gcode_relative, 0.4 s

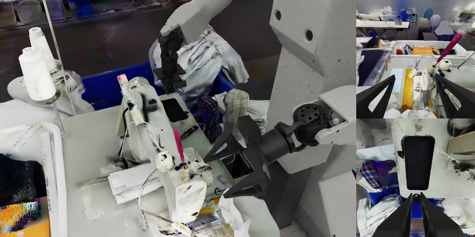R 331 -353 55, 1 0 -100, 100 4 1, 18. L 439 233 270, 93 -3 -37, -3 -100 3, 89. Camera 666 594 781, -27 -71 -65, -93 37 0

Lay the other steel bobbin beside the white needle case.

T1 G91 G1 X-4.1 Y100.1 Z12.5 A-0.5 B0.0 C4.2 S13.4
